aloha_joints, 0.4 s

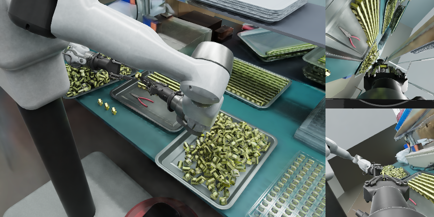R joints -8 36 -83 73 98 32 -71, 357 -71 159, 3 100 4, 89 0 -45, 7. L joints 33 -40 51 -93 -146 26 23, 354 -43 164, 31 -95 -6, 45 10 89, 37. Camera -222 -745 764, 55 53 -65, 69 -72 0
[0.575, -0.698, 0.884, -1.622, -2.557, 0.462, 0.399, 0.42, -0.146, 0.633, -1.450, 1.266, 1.706, 0.564, -1.239, 0.07]

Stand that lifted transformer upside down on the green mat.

[0.556, -0.706, 0.906, -1.609, -2.560, 0.463, 0.409, 0.22, -0.168, 0.626, -1.408, 1.266, 1.680, 0.547, -1.236, 0.00]
